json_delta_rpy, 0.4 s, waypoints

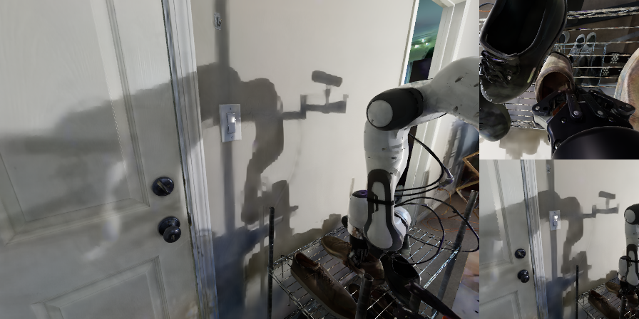R 393 -211 -182, -2 -13 -99, 13 98 -13, 9. Camera 141 554 476, 80 -55 -27, -57 -82 -4

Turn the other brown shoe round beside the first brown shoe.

{"arm": {"position": {"x": -1.3, "y": -0.2, "z": 94.9}, "rotation": {"roll": 0.3, "pitch": 0.1, "yaw": 0.3}, "grip": 0.00}}
